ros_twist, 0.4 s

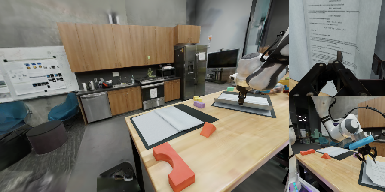R 326 -420 58, 8 -44 -89, -16 88 -45, 45. Camera 152 499 369, 81 -51 -30, -56 -82 -10

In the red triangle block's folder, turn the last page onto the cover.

twist: {linear: {x: 0.000, y: 0.013, z: -0.003}, angular: {x: 0.00, y: 0.00, z: -0.02}}
gripper: {position: 0.000}
